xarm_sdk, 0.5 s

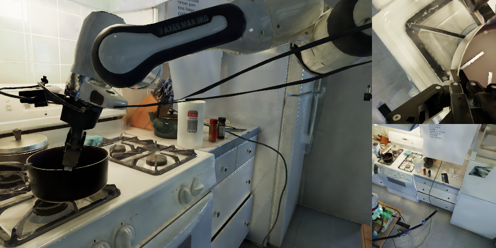R 726 384 93, 15 21 -97, 82 -57 0, 6. Camera 248 643 317, 54 -82 -20, -83 -56 5
arm.set_servo_cartesian([725.9, 384.2, 93.2, 179.7, -15.0, 55.1])
arm.set_gripper_position(54)

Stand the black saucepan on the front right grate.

arm.set_servo_cartesian([726.2, 375.6, 133.2, 177.2, -14.9, 55.8])
arm.set_gripper_position(3)
